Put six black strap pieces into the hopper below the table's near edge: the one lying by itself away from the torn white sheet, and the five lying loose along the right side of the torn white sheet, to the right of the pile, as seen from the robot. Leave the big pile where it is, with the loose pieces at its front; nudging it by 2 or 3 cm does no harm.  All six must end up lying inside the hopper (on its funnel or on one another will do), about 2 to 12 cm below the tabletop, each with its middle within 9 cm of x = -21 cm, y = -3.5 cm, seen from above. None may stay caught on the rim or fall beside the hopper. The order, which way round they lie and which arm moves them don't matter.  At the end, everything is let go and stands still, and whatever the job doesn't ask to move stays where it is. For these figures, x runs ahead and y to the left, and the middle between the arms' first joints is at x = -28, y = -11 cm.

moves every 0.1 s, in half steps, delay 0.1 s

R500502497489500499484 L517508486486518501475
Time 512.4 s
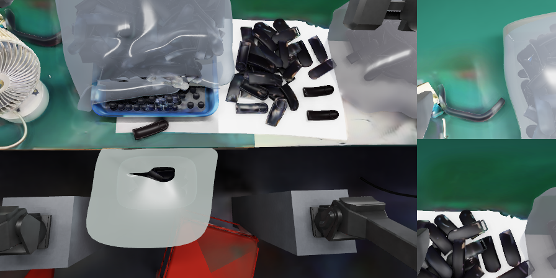C575 R577581331496566575600499506086 L426577326499562578600501501086

R503504495479502499484 L533516470473538502475
R508504491473502499495 L563528445467548504488
R508506488473502499508 L584540426467548507509
R509506485473500499500 L598548411466546510500
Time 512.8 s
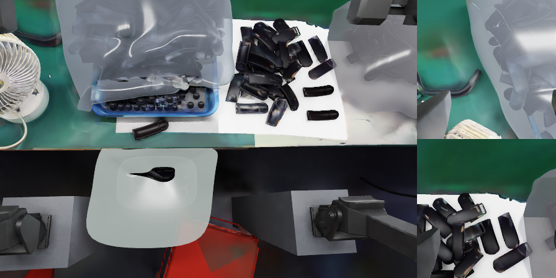C575 R578582330497576565600499505071 L435582318516575564597500476062

R510510484473500499500 L600548407468544511500
R510510484474500500500 L597548410469544516500
R512508483476502499500 L589546413470546517500
R510508484473502499500 L566534435473546520500
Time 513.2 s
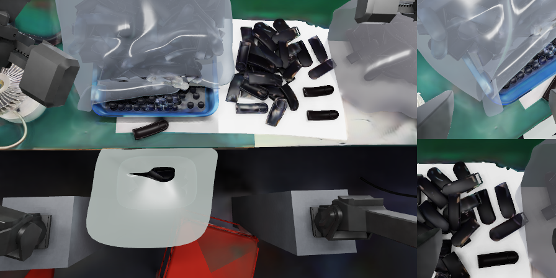C575 R580584327498587550600500505070 L455591299525589539584500446060

R509506485473502499500 L545524455474546522500
R507506489473502499500 L521510478485526513500
R506504492473500499500 L506504492495508504500
R502502496484500500500
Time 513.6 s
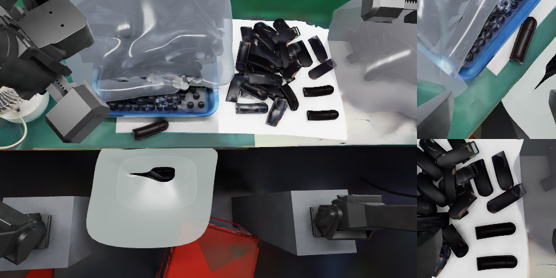C575 R582585324499594533600500503070 L463595291522596519569499427060

hold
hold
hold
hold
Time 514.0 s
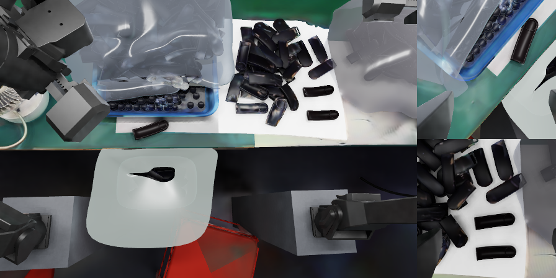C575 R582585324499596529600500504070 L463595291522595520569499428060

R502516509494494499473 L504514499496508508473
R504530515487488500473 L510528497494516515473
R508558532485486497486 L525560492493520516486
R509578545485486497507 L534584490493520516508
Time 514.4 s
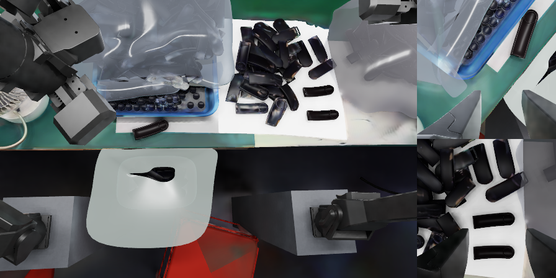C575 R583590326498597523600500508040 L464599291518597516564501423030

R509598555485484497500 L542604488493520519500
R513606559486484499500 L545610489495520519500
R514610561485484497500 L544606487495520519500
R513610562485486497500 L541596490497520518500
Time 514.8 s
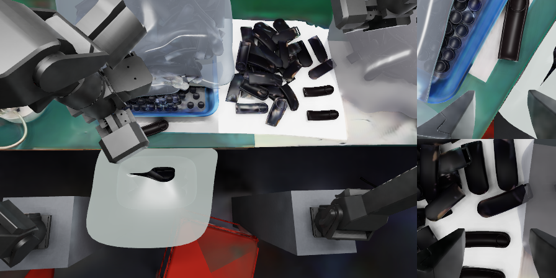C575 R585610337498599513598500519040 L473619288507599510551505414033

R512600558485486497500 L528570493497520518500
R512592552486486496500 L519548495497520518500
R511566538486484496500 L509522498499512511500
R506546526486484496500 L503506500
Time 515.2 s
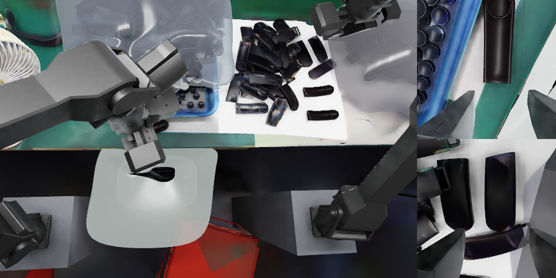C575 R587630347499600502596501528040 L478632286496600507539508408033

R503520513493490498500
R501506504
hold
hold
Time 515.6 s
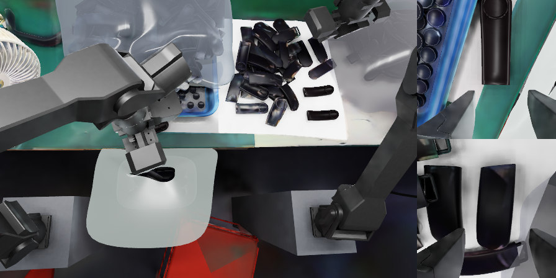C575 R588634349500600497594501534040 L478633286495600508538509408033

hold
hold
R503518500499502498500 L500520500
R507534502 L500538503500498500500
R504550502 L497554505
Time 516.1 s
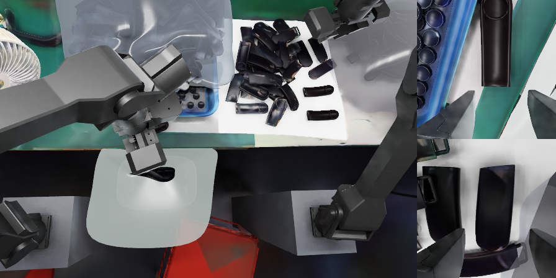C575 R588636349500600496594501534040 L478635287496600508538509408033

R503556500 L498560507
R500546497 L497552505
R500534500 L498538504
R498516501501502502474 L498518501500500500477
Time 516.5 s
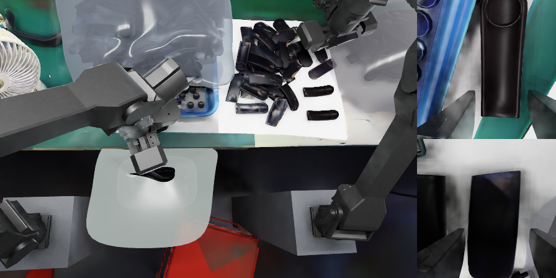C575 R588646349501600496594501533040 L478645288496600508539509408033

R501506502500502500474 L500506500500500500477
R501500502500500500485 L500500500500500500487
R500500500500500500490 L500500500500500500489
R500500500500500500490 L500500500500500500489
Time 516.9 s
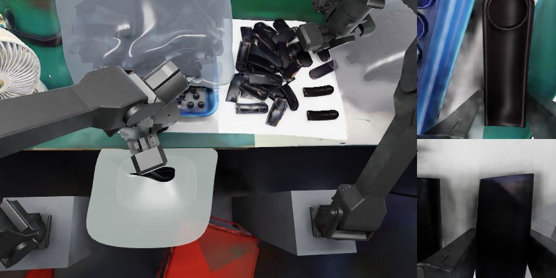C575 R589647349501600496594501533025 L477647288496600508539509408021

R500500500500500500490 L500500500500500500489
R498484501 L500490490
R498470501 L501480479
R492450494 L503454466
R484436484 L505434459
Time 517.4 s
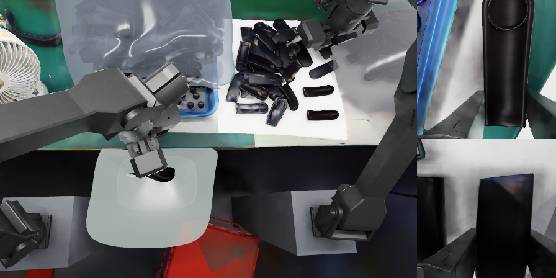C575 R588643349501600496594501533025 L478644285496600508539509408021

R466448468 L513442440
R450464456 L517460426
R456482459 L514478439
R469488471 L508486457
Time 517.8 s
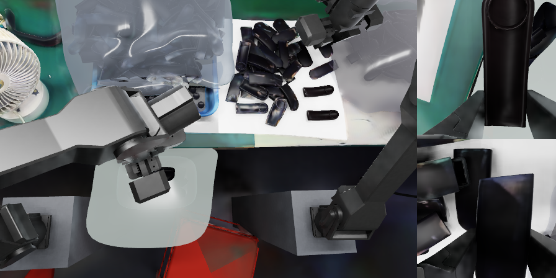C575 R581634343501600496594500533025 L480633273495600508539509408021

R487494487 L503494482
R496498495 L501498492
hold
hold
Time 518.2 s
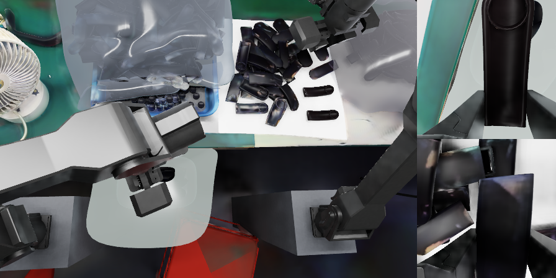C575 R578632340501600496594500533025 L481632269495600508539509408021

hold
hold
R484500487500488500490 L488506492497510500490
R473502473500478500490 L478514482493522498490
R449502454500472500490 L465538470493528498490
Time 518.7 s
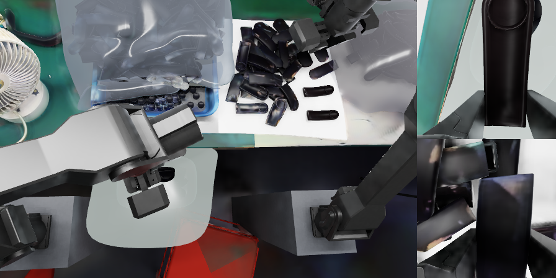C575 R577632338501600496593500537025 L479633268495600507535509407021

R433502441500472500490 L457558460492528496490
R425500432500472500490 L458576462492528499490
R425500432500472500490 L466580468492528499490
R424502430500472500490 L478568479493526498490
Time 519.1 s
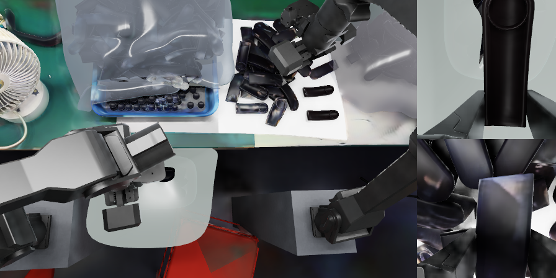C575 R564632327502600497584500555025 L471645261498600502516503401021

R425502432500472500490 L486554486493524498490
R425500432500472500490 L495542494496514498490
R425500432500472500490 L499536498
R425500432500472500490 L500520500500500500518
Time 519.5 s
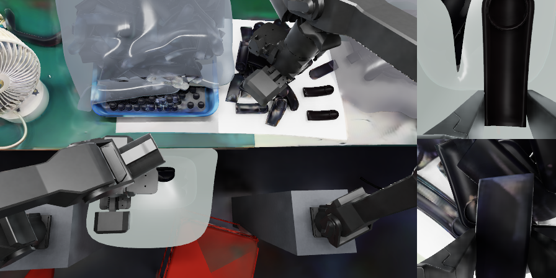C575 R549632313502600497571500570025 L468655259499600499503499400021

R425500432500474500490 L500504500500500500518
R425500432500474500490 L502494499500500500514
R424502430500472500490 L502490499
R424502430500472500490 L488472505501488492500
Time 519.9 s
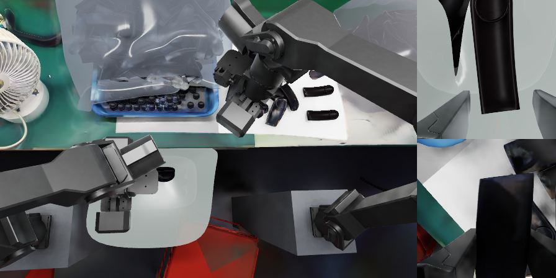C575 R534632299503600498557500582025 L468656258499600499503499400038

R426504429500472500490 L472458507500476482500
R427504431500472500490 L452426517502470477500
R429504429500472500490 L437400521503470479500
R429508429501472502490 L442380530505472478500
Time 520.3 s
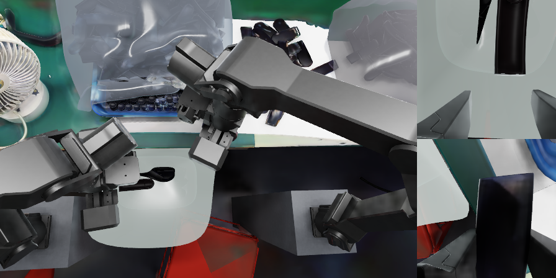C575 R519633285503600499539500592025 L462645261511599501519499402037

R430512428500472500490 L453372534505472478500
R433528431500472500490 L469366541508472478500
R438542434500472500490 L478366542509472480500
R449562441500472500490 L484368544511472478500
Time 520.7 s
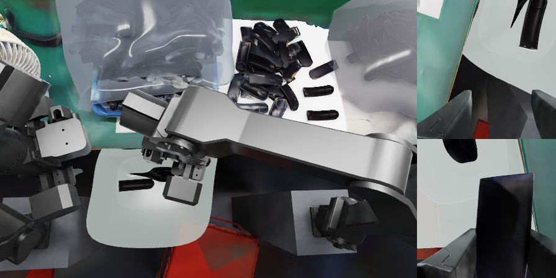C575 R505637271504600499520500598025 L453619269524597509538499408037

R455572449500472500490 L484370544511472478500
R467570463500472500490 L488398533512472480500
R474562472500472500490 L492428525513472481500
R489550486500484500490 L497466513507482489500
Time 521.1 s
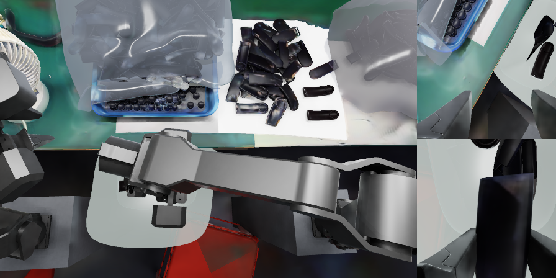C575 R497650261503600500501500600025 L451597276535591522555499417037

R496540498 L498488504502494496500
R500522500500500500519
R500506500500500500519
R500498500500500500514
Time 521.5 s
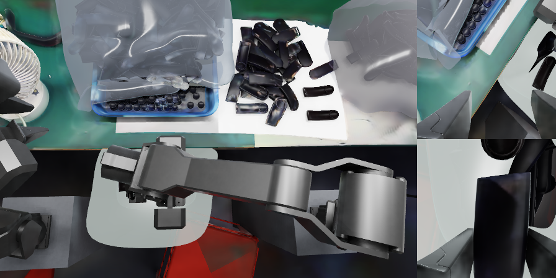C575 R497657260503600500496500600038 L450594278536589526560499420037

hold
hold
hold
hold
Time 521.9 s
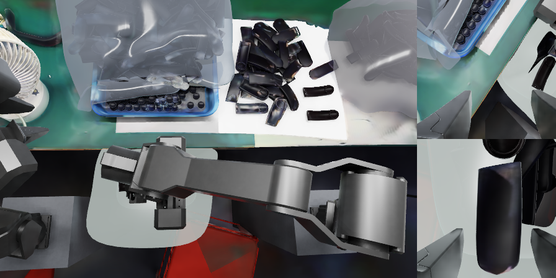C575 R497657260504600500496500600042 L450594278537589526560499420037

R503480503500526500500
R507460505500554500500
R518424516500568500500
R532398523500568500500
R555398545501566502500
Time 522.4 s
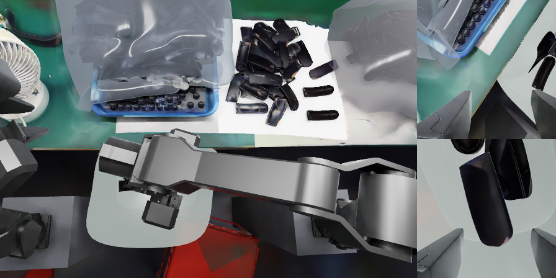C575 R499646262503600500531499595042 L450594278537589526560499420037

R579412561500568500500
R598448577500568500500
R607474583499568498500
R613496586499566498500
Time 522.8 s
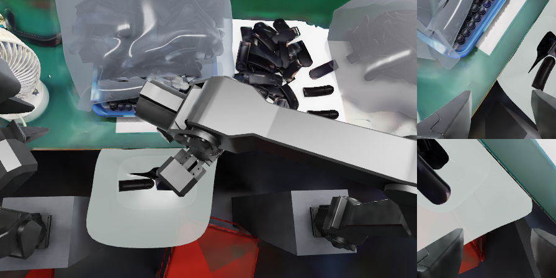C575 R515631275503600499571499570042 L450594278537589526560499420037

R613502586500566500500
R613504586500566500500
R611504587500568500500
R613504586500568500500
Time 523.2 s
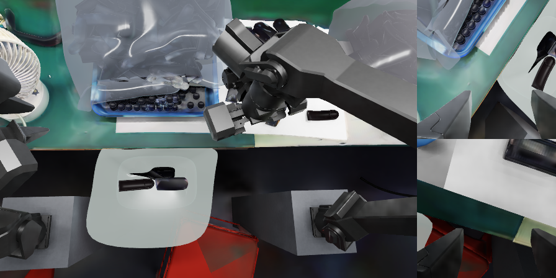C575 R537631293502600498595498531042 L450594278537589526560499420037

R613504586500568500500
R613502586500566500500
R611502587500566500500
R611502587500566500500
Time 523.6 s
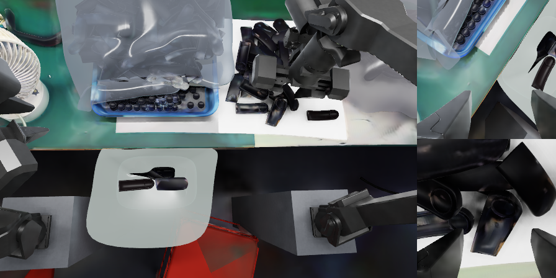C575 R559631311501600497599498484042 L450594278537589526560499420037

R611504587500568500500
R604502582500568500500
R598502577500566500500
R574502558500566500500
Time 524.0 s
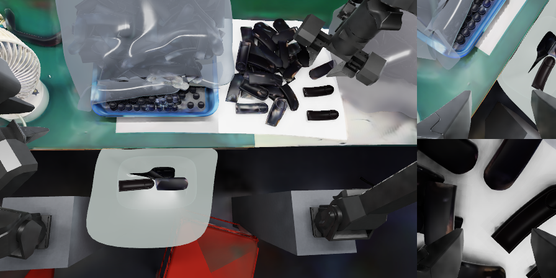C575 R581632328500600498580498440042 L450594278537589526560499420037

R553502539500566500500
R522500518500540500500
R507502505498514501500
hold
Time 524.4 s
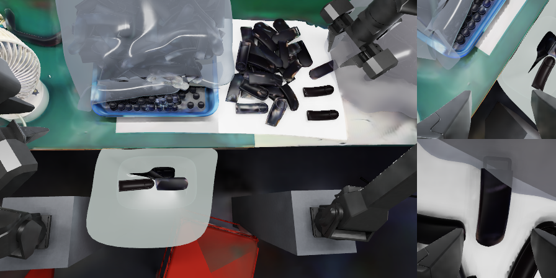C575 R590633335500600497554498416042 L450594278537589526560499420037

hold
hold
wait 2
R502518499500512500500
R502538499500524500500
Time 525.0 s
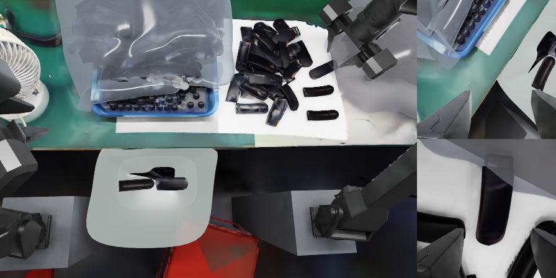C575 R590633335500600497554498416042 L450594278537589526560499420037

R502554499500518500500
R500560500
R500552500
R500538500
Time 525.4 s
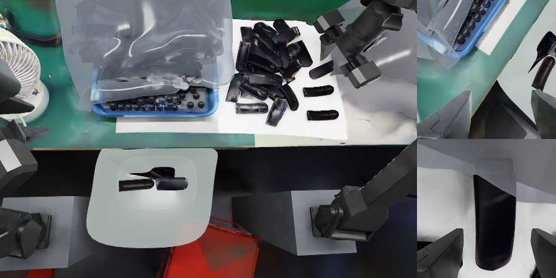C575 R590643335500600497546497411042 L450594278537589526560499420037

R500518500500500500469
R500506500500500500469
R500500500500500500482
R500500500500500500490
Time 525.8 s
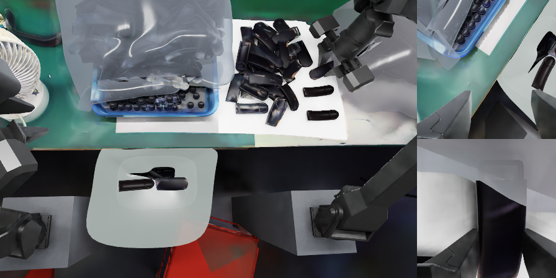C575 R590647335499600497546498411022 L450594278537589526560499420037

R500500500500500500490
R500500500500500500490
R500484500
R500468500
R491442495
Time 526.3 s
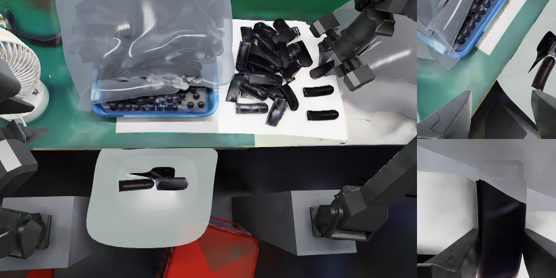C575 R590645335499600497546498411022 L450594278537589526560499420037

R482428484
R476442481
R475464482
R485486489
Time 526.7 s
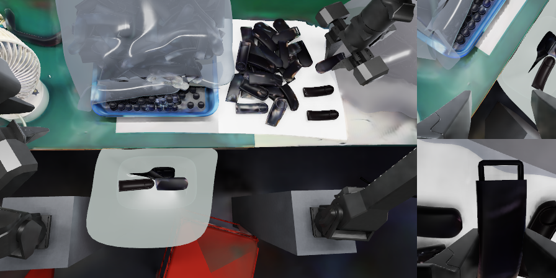C575 R586634332499600497546498411022 L450594278537589526560499420037

R493496495
hold
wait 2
R485500489500474500490
R469500479499448498490
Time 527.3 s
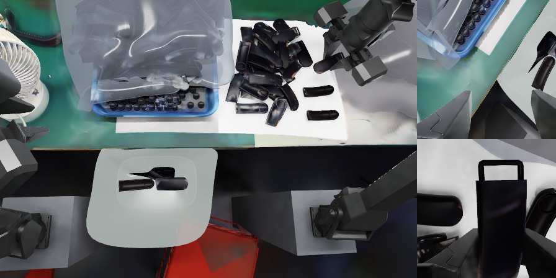C575 R584632331499600497548498412022 L450594278537589526560499420037

R439500457499434498490
R415500441500436500490
R397500429500436500490
R389500426500436500490
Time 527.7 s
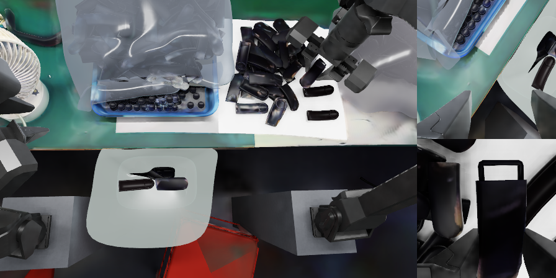C575 R571632322501600496580497440022 L450594278537589526560499420037

R387500423500436500490
R387502423501436502490
R389500423501436502490
R389500423500436500490
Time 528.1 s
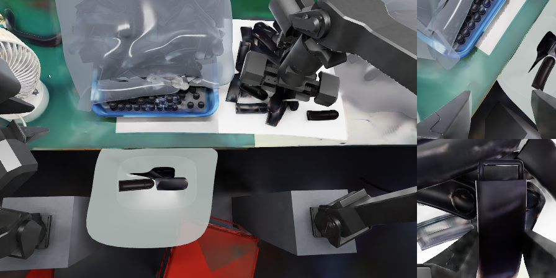C575 R549632306502600497598498481022 L450594278537589526560499420037

R387500423500436500490
R387500423500436500490
R388502421500436500490
R391502422500436500490
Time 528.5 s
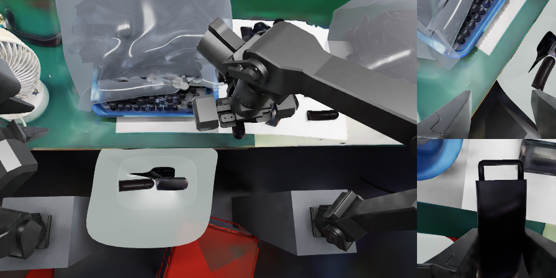C575 R526632290503600498597498525022 L450594278537589526560499420037

R391506419500436500490
R391506419500436500490
R393508417500436500490
R393508417500436500490
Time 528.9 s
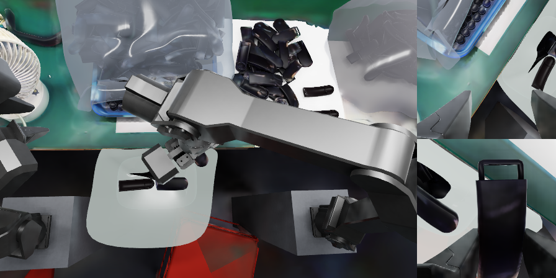C575 R504634274503600499576498565022 L450594278537589526560499420037

R397522419500436500490
R399538422500436500490
R420560434500436500490
R433572447498436501490
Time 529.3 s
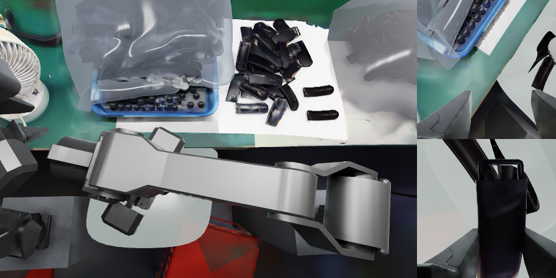C575 R485640258504600500540498592022 L450594278537589526560499420037

R454570466500436500490
R468560477500436500490
R485546489500462500490
R495540497500488500490
